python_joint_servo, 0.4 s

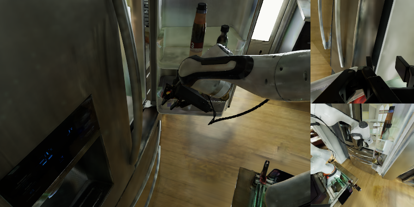R joints -59 -11 30 -135 47 143 10, 529 -222 415, 53 11 -84, 80 27 54, 41. Camera 272 430 1066, 32 -66 -68, -90 -44 0
arm.servo_j([-1.023, -0.189, 0.522, -2.352, 0.827, 2.490, 0.171])
arm.gripper.move(0.041)

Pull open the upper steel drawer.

arm.servo_j([-0.855, 0.211, 0.464, -2.286, 0.758, 2.510, 0.285])
